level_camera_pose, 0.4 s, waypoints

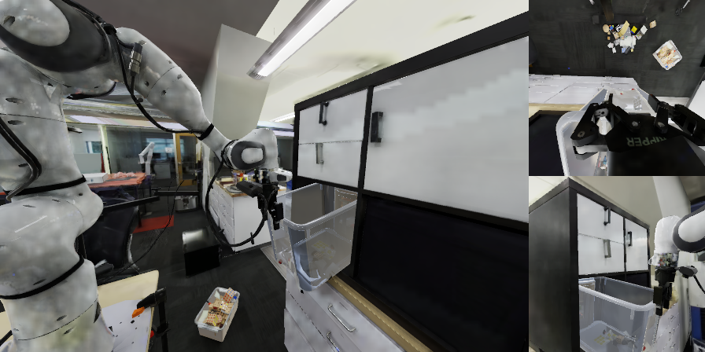R 26 271 565, 9 100 4, -48 1 88, 79. Camera 523, 0 15 99, 100 -1 0
R507568391509600504452501588079

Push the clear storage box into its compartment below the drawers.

R517557396516598508452501588080
